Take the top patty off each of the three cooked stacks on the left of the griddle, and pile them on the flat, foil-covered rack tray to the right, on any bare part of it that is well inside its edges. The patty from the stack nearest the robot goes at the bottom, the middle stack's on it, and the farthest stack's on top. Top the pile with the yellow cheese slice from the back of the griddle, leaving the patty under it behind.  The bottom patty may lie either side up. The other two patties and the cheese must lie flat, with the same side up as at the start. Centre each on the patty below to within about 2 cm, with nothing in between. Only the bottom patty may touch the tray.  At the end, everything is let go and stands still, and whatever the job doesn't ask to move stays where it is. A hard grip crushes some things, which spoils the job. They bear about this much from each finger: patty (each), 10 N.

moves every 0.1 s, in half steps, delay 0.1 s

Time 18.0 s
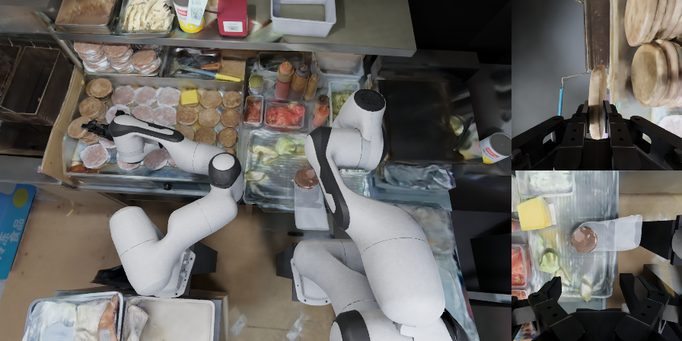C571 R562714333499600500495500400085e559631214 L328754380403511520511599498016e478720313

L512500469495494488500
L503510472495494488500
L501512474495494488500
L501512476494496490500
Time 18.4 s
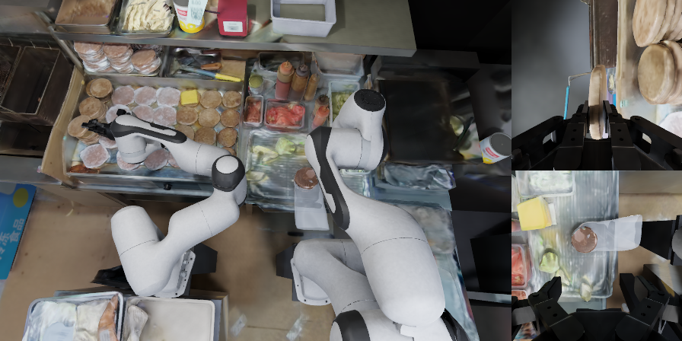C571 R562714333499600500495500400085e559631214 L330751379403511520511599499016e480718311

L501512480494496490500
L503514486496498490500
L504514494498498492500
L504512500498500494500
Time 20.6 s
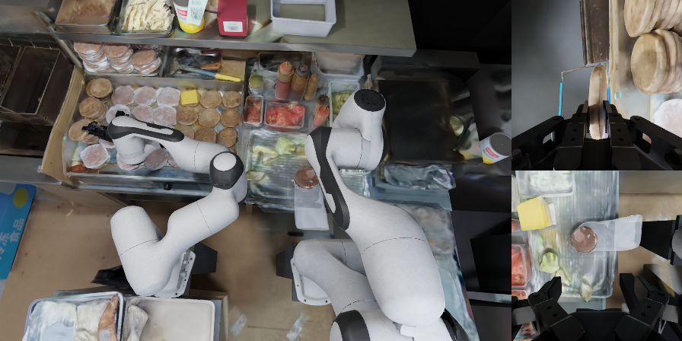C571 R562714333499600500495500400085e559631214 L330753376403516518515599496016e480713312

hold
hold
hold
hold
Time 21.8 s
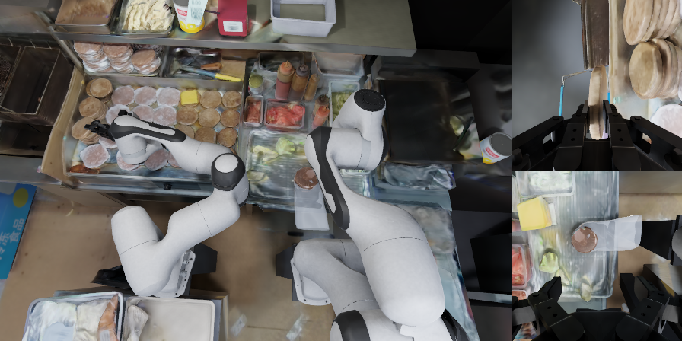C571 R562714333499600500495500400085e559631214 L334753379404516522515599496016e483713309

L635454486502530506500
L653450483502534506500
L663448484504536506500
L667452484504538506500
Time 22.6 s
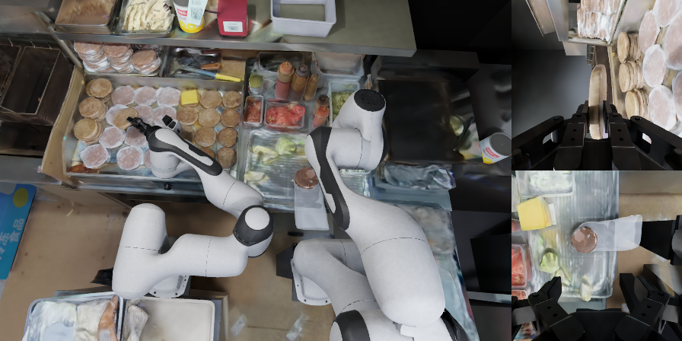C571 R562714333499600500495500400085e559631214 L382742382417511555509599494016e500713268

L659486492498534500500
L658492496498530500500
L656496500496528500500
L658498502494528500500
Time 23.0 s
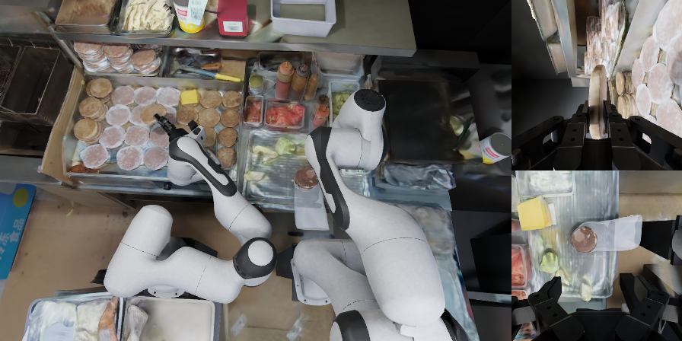C571 R562714333499600500495500400085e559631214 L408739384430508571507600495016e500713247

L660502508494528500500
L662504512492528500500
L662508514492526500500
L662508512492528500500
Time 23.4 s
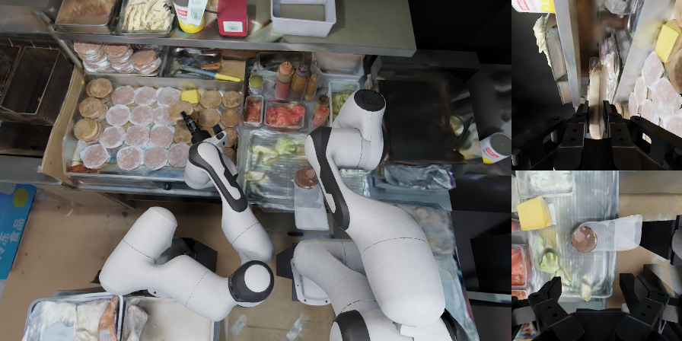C571 R562714333499600500495500400085e559631214 L434738387444507582505600495016e497713233

L664508510492528500500
L662508500492530500500
L665510490494530500500
L660522470494532502500
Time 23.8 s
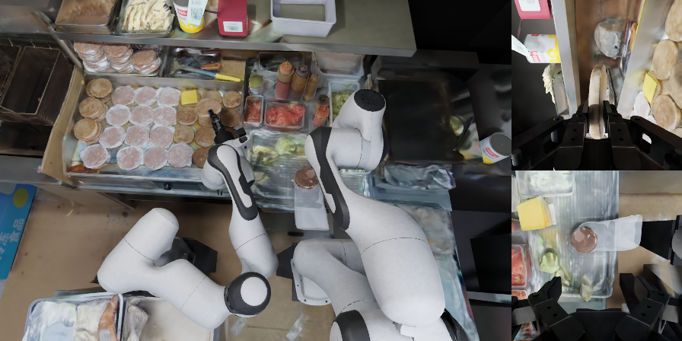C571 R562714333499600500495500400085e559631214 L460738389459508591505600493016e495713226

L655534451494534502500
L643552433492536502500
L636566420492536504500
L624578414494534504500
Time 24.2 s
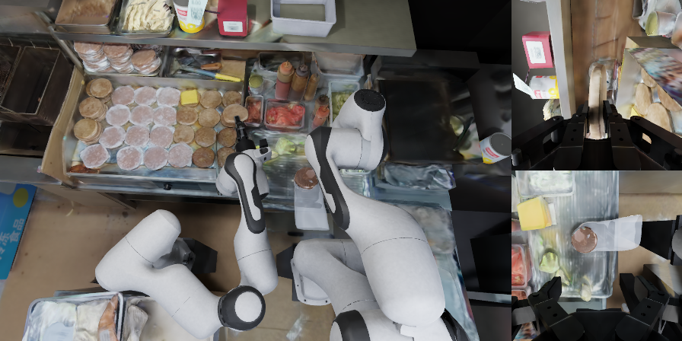C571 R562714333499600500495500400085e559631214 L485743383476511596504599490016e490713218

L618584412494532504500
L616592418496530502500
L614596423496526500500
L605610437496522500500
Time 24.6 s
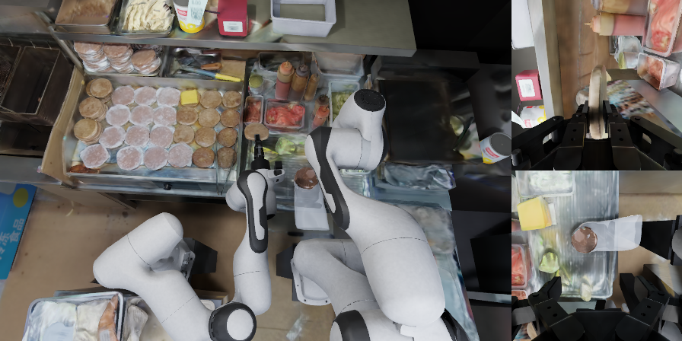C571 R562714333499600500495500400085e559631214 L505756369493516598501599484016e483716208

L597622449494518500500
L582638456490514502500e492542506
L572648459488512501500e499538514
L556646461482508501500
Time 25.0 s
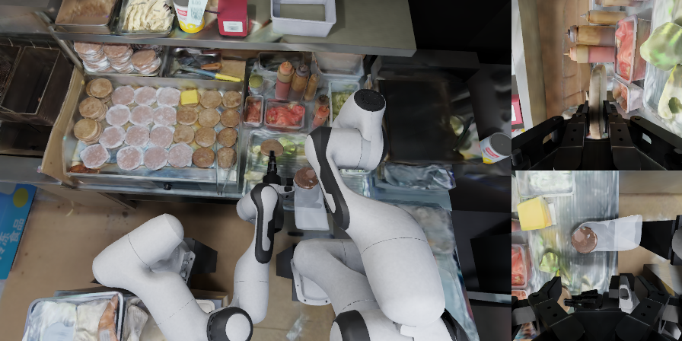C571 R562714333499600500495500400085e559631214 L520774359503521598500598479016e480721205

L546642462478506503500
L532622467474504505500
L521606471474502505500
L513582475476502503500
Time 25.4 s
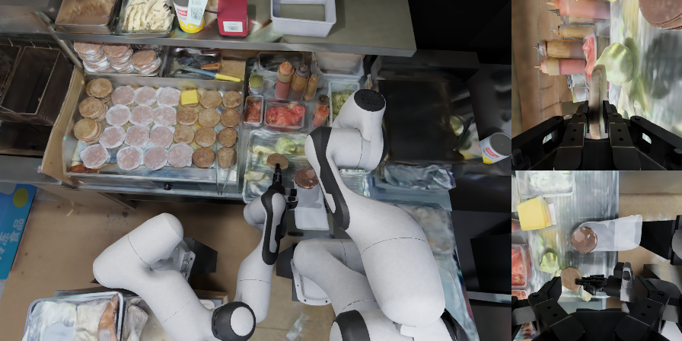C571 R562714333499600500495500400085e559631214 L527794354507530595498595470016e481724208

L509566474478500501500
L507542478482500501500
L505526480486498501500
L503516480488498499500
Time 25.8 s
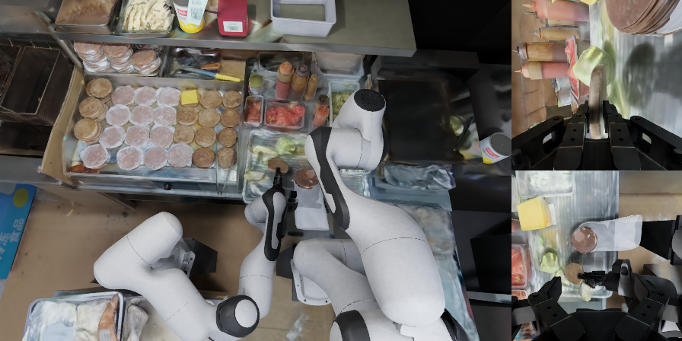C571 R562714333499600500495500400085e559631214 L528802353508536593496593464016e483725211

L503512480490498500500
L501512482490498502500
L501512482490498502500
L501510484490498502500
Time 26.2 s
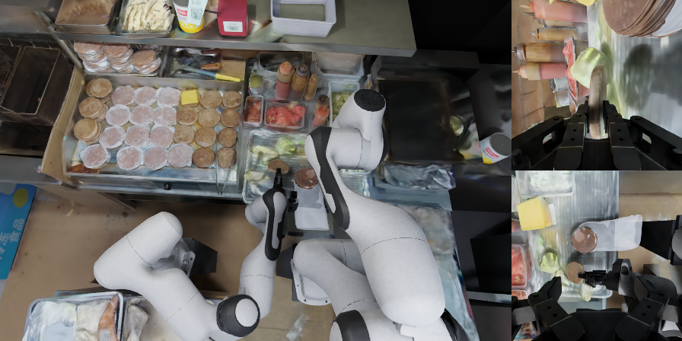C571 R562714333499600500495500400085e559631214 L528803352508537592496593463016e483724211

L498506490492498500500
L498502494
hold
L496498502
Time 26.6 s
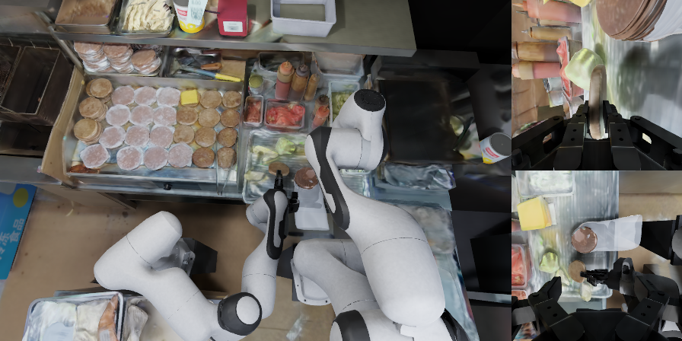C571 R562714333499600500495500400085e559631214 L529804350507541591498591459016e485720212

L494498502
L496498502
L496496502
L498496502
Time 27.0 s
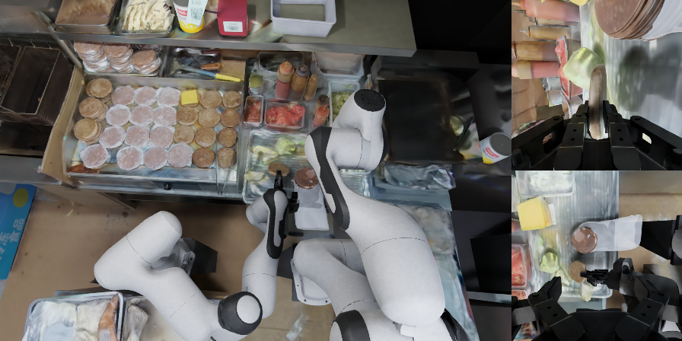C571 R562714333499600500495500400085e559631214 L528804350507542591497591458016e485720212

L498496502
L500496502
L502496500
L502496500
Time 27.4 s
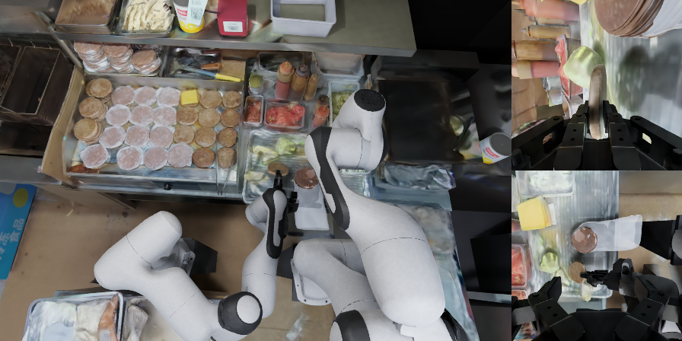C571 R562714333499600500495500400085e559631214 L528804350507542591497591458016e485720212

L502496500
L502496500
L502496500
L502496500
hold
L502498504
L502498504
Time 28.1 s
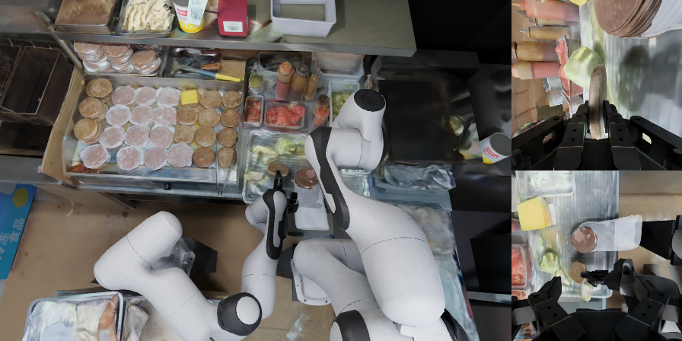C571 R562714333499600500495500400085e559631214 L528804350507542591496591459016e485720211

L502498504
L504498502
hold
hold
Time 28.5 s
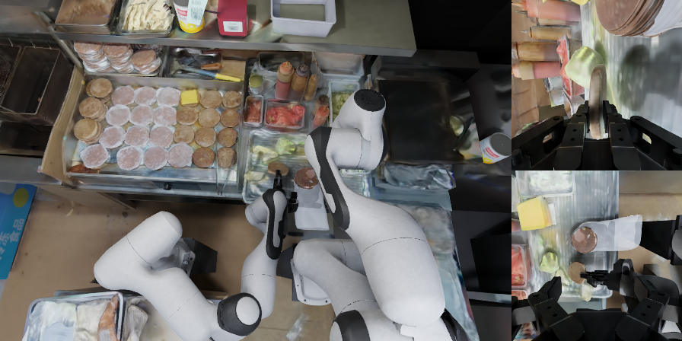C571 R562714333499600500495500400085e559631214 L528804350507541591496591459016e485720211

hold
hold
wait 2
L503524514506500498500
L505542528512500499500
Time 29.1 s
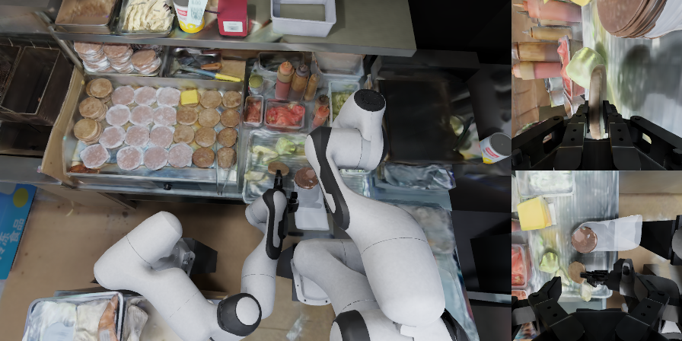C571 R562714333499600500495500400085e559631214 L528803350507541591497591459016e485721211

L505558526512500499500
L501568522510500500500
L495558520508500504500
L491542522508498506500
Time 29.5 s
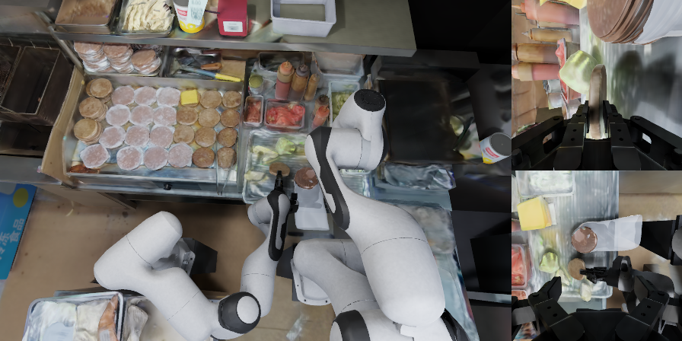C571 R562714333499600500495500400085e559631214 L530810351509538592499593462016e484726212

L489526525500498508526
L487516527492498508526
L487516521488498507526
L494516508484502505512
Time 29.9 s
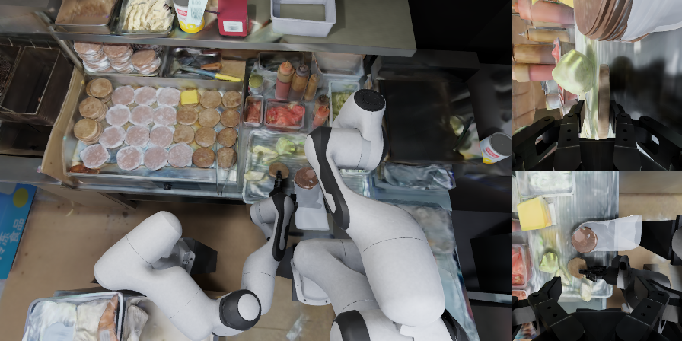C571 R562714333499600500495500400085e559631214 L529813352509537592498593463036e484729214

L497514486482504505500
L500510468482506505500
L496506456486508505500
L490500449490508506500
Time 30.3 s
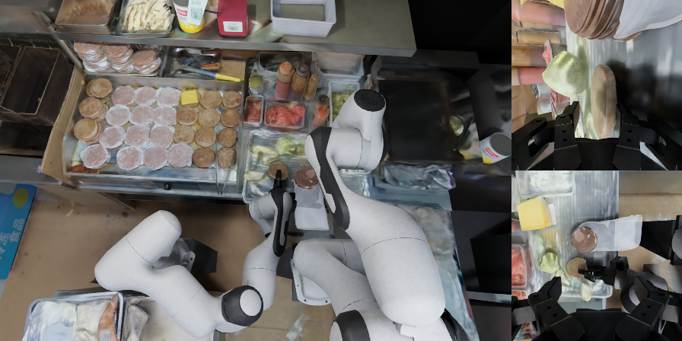C571 R562714333499600500495500400085e559631214 L530815352512543589496590457042e485728216

L487492447494508506500
L483488447496508506500
L480484453498506506500
L478482459500504504500
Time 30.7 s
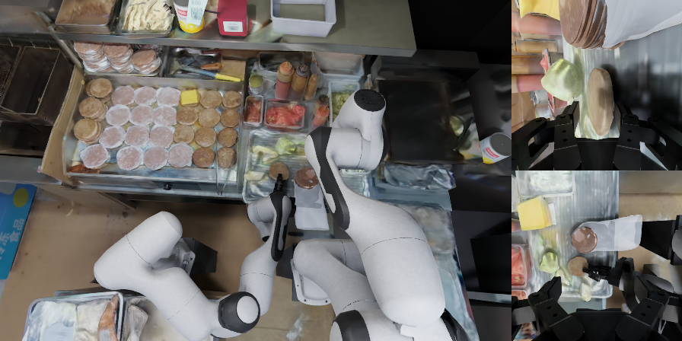C571 R562714333499600500495500400085e559631214 L531814346516545588493590456042e483728212

L479488471
L481494481
L481500487496496504500
L482504491494496504500
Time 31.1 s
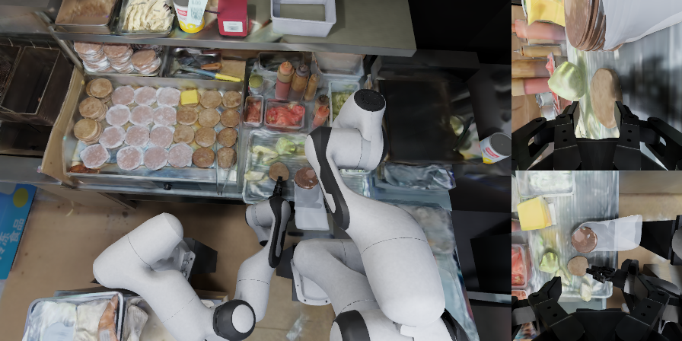C571 R562714333499600500495500400085e559631214 L530812343518543588492590458042e479728208

L482506491494496502500
L484506491494496502500
L484506491494496502500
L488506491496496502500
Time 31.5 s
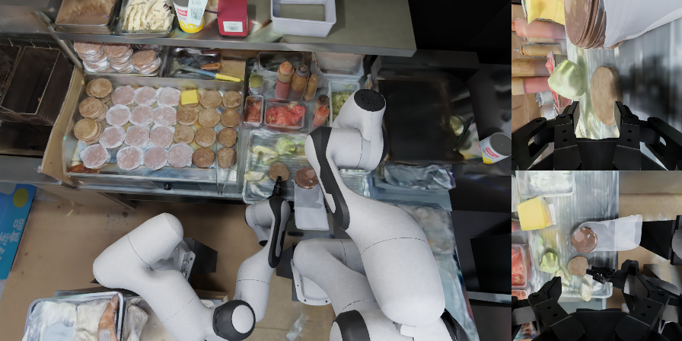C571 R562714333499600500495500400085e559631214 L529812343518543588492590458042e479728208

L492504492
L496502496
hold
hold
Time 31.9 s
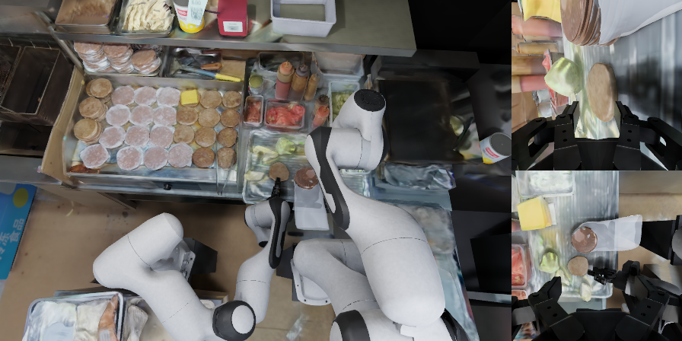C571 R562714333499600500495500400085e559631214 L528812341517545588492589456042e480726208

L500500506
L500500504
hold
hold
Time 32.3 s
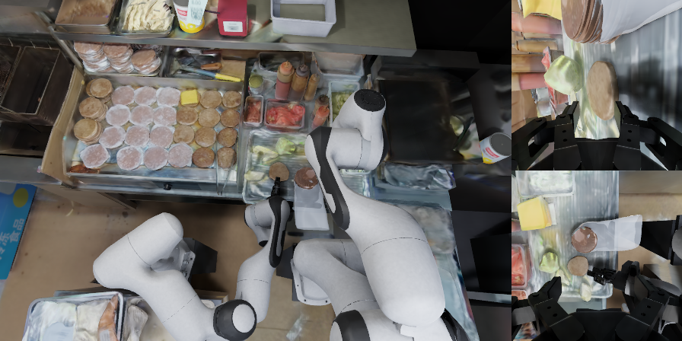C571 R562714333499600500495500400085e559631214 L527812342516545588492589455042e480726208

L504502500
L506502498
L506502498
L494484502
L480468505500502502500
L459430514
L441396521
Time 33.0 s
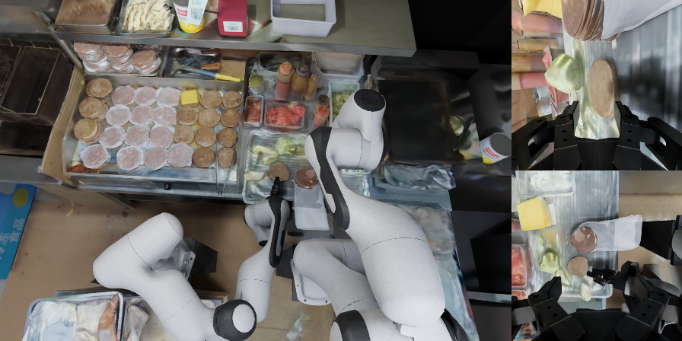C571 R562714333499600500495500400085e559631214 L526811343515545588492589456042e481725208

L434358533496496500500
L432336541496492500500
L436330547494482500500
L439332553492476498500e544320534
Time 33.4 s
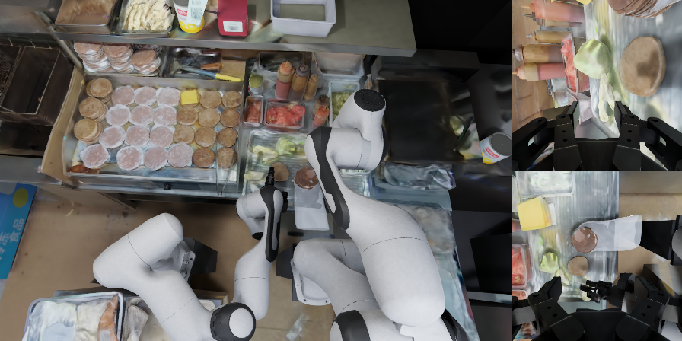C571 R562714333499600500495500400085e559631214 L518793350514543589492590458042e482719208

L431346559490470498500
L419356564488466497500
L403368563488462495500
L393378559488462495500
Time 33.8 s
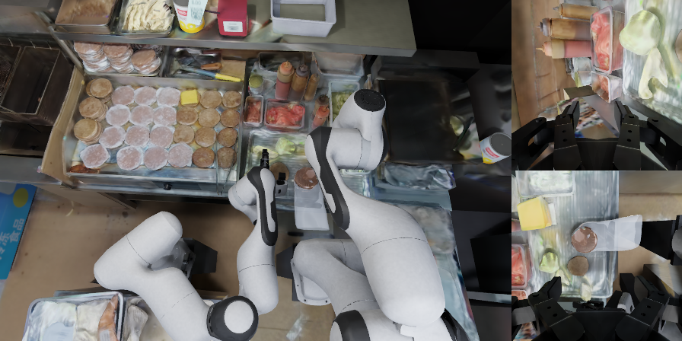C571 R562714333499600500495500400085e559631214 L509768361501542591497591458042e487698213

L381388554490462496500
L375398552490462496500
L367412552492460496500
L361424555492460496500
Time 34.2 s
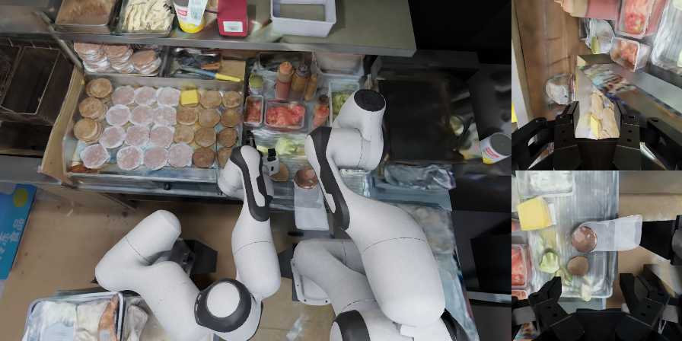C571 R562714333499600500495500400085e559631214 L491750371482543588507590457042e488676222

L355452559492458494500
L349472565494458494500
L347490569494458494500e517472599
L346498573496460496500
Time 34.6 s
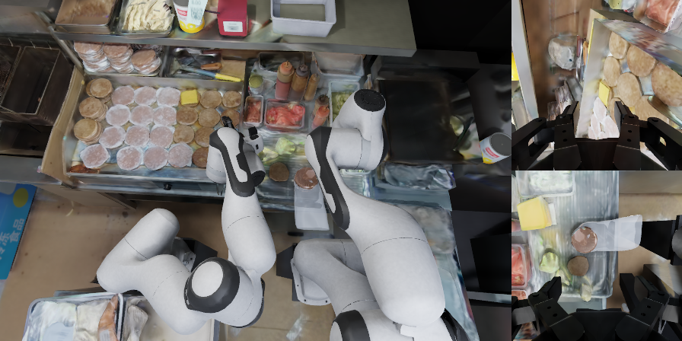C571 R562714333499600500495500400085e559631214 L468742381463545581518589458042e487664234

L350500577500462496500
L354502579502462496500
L356504579502462496500
L358502579504462498500
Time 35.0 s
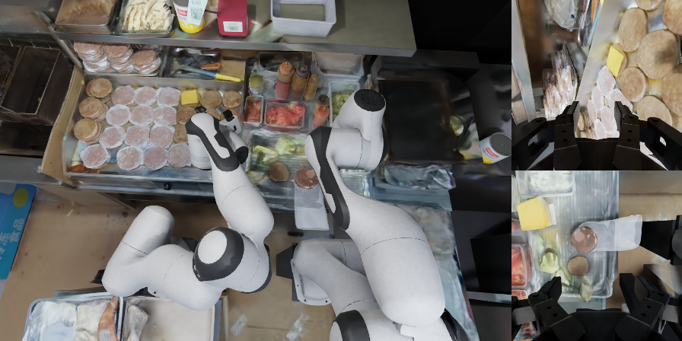C571 R562714333499600500495500400085e559631214 L442742391446547570527588462042e490663251

L356504577504464498500
L356504575504464498500
L350506571504462498500
L349506567504462500500
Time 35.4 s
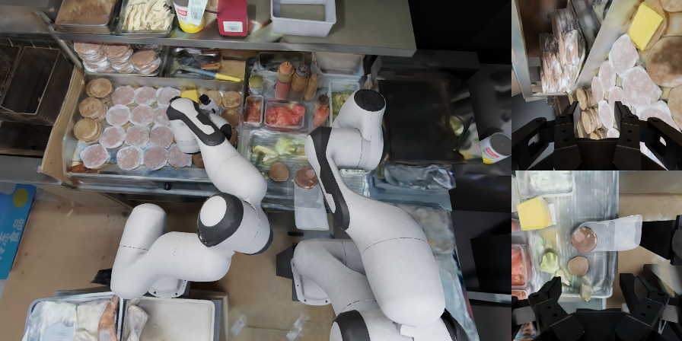C571 R562714333499600500495500400085e559631214 L417743400433546558534589468042e490664271

L347514561504460500500
L347520555504460500500
L347534551504460500500
L349546549506460502500e456568630
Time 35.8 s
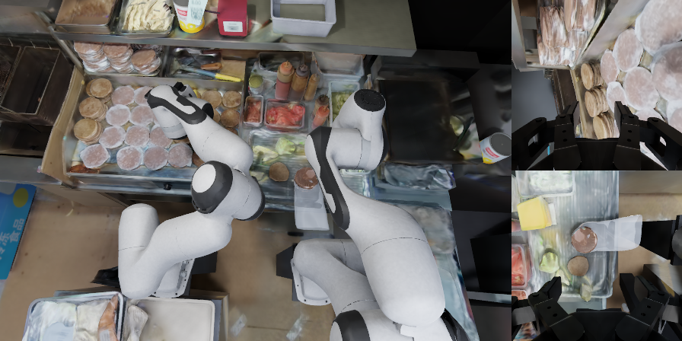C571 R562714333499600500495500400085e559631214 L391745407421545542539589477042e484666291

L350558547506462504500e454586628
L348568547506462508500
L346576543503466512500
L346582541503468514500
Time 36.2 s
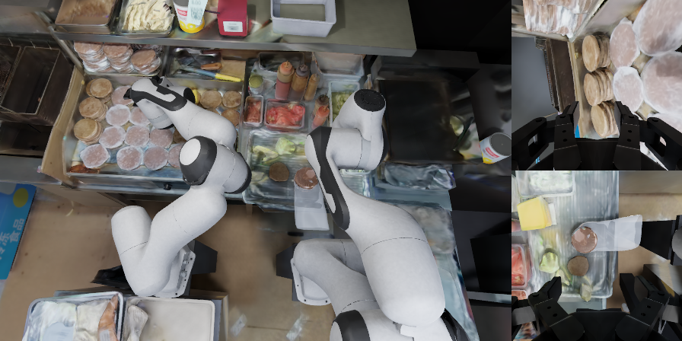C571 R562714333499600500495500400085e559631214 L367752410415546524544589487042e474671309

L356582537505474516500
L366580536507478516500
L390574531507484516500
L411568528507486516500e458626550
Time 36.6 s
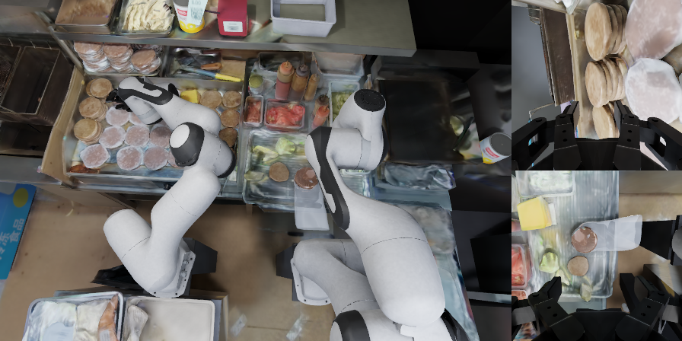C571 R562714333499600500495500400085e559631214 L345762413410542510541591493042e463684324

L437556525505492514500e468608535
L455548524505494514500
L475534521506498510500
L489524517506500506500
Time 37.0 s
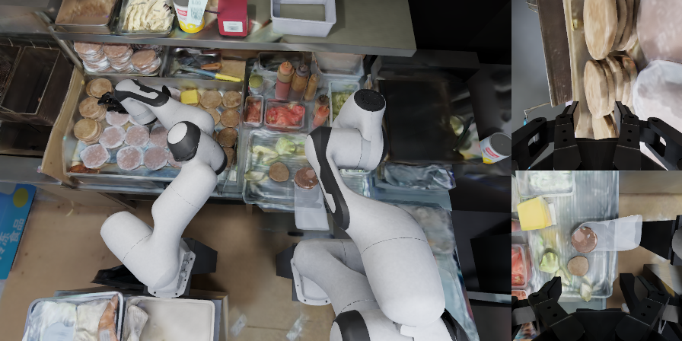C571 R562714333499600500495500400085e559631214 L334769414407536505536593495042e457695330

L497516516506500504500
L499512512506500502500
L498510510506500502500
L498512508506500502500
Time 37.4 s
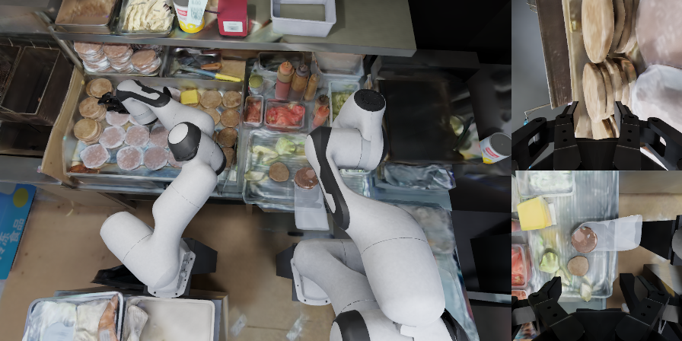C571 R562714333499600500495500400085e559631214 L333770415406535505535594495042e457698331

L496512508
L496508506
L496504506
L496498504
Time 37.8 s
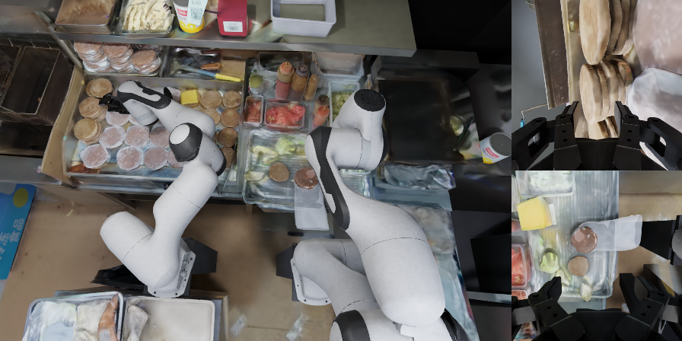C571 R562714333499600500495500400085e559631214 L333772416406535506534594497042e457700331

L498494504
L500494502
L502496500
hold
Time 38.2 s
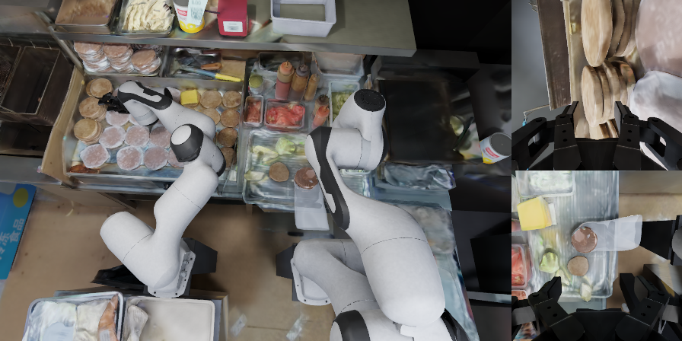C571 R562714333499600500495500400085e559631214 L332771416406533506533594497042e457702331

L504500498
L504502496
L504502496
L502502496
L502502496
L502502496
L502500496
L502500496
L502502496
L502500496
L502500496
L502494496500510498500
L500486498500520498500
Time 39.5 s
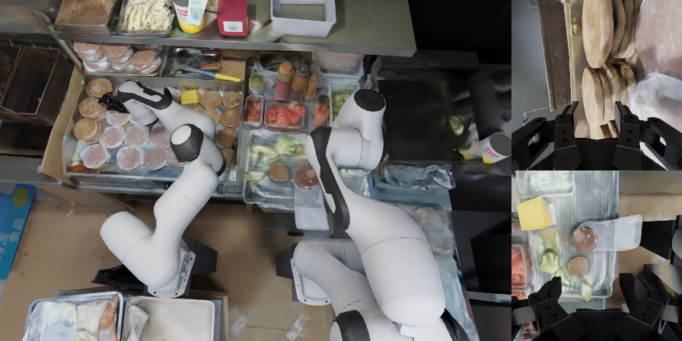C571 R562714333499600500495500400085e559631214 L332771417406533507533594498042e457702331

L498478498498530498500
L496468494496534502500
L486468495496524504500
L476472497494514506500
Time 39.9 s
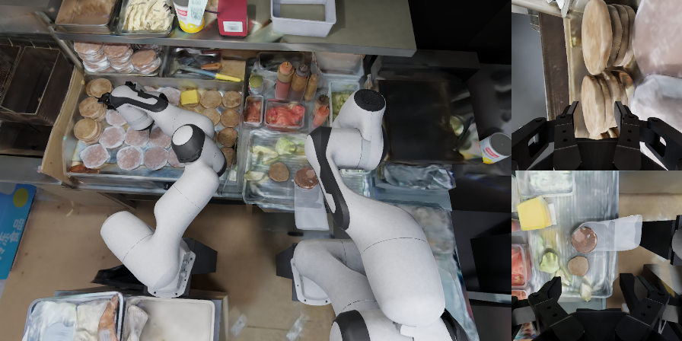C571 R562714333499600500495500400085e559631214 L332770418409537520536593495042e458701330

L466482504494508508500
L457488512494506508500
L460492502494504506500
L466494490494504506500
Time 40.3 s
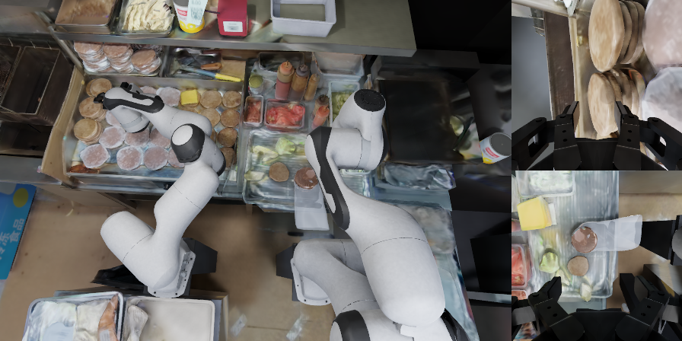C571 R562714333499600500495500400085e559631214 L329768416410536523536593494042e457700330

L475494483494506506500
L483494475494506508500
L488494467494504508500
L488492463496504508500
